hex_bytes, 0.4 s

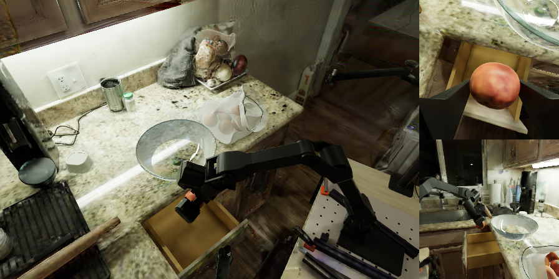R -47 748 454, -38 89 25, 57 2 82, 63. Camera 825, 0 72 69, 100 0 0

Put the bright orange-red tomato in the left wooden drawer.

68777DC8B79B81487B4D7
